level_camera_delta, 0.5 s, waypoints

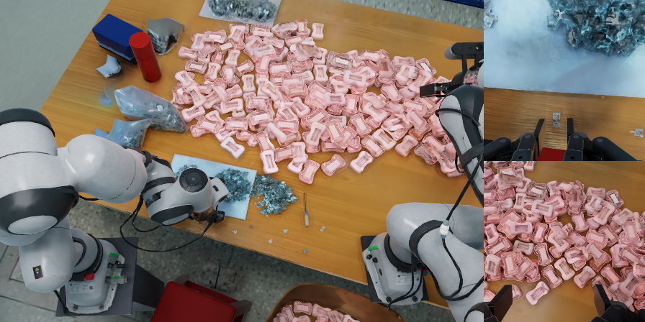R 527 817 589, -2 88 47, 100 0 4, 90. L -123 1196 348, 0 100 0, 99 0 -15, 28. Camera 1225, 0 90 43, 100 0 0

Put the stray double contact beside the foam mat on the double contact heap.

L504515503500502500501
